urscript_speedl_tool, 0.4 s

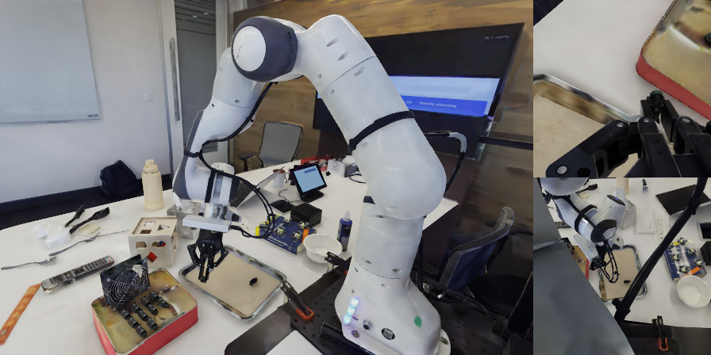R -159 562 634, -9 87 -49, -99 -1 16, 15. Camera 664, 2 35 94, 100 -6 0

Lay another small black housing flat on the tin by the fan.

speedl(in_tool([0.076, 0.044, 0.018, 0.17, -0.46, -0.52]), a=5)
rq_move(255)
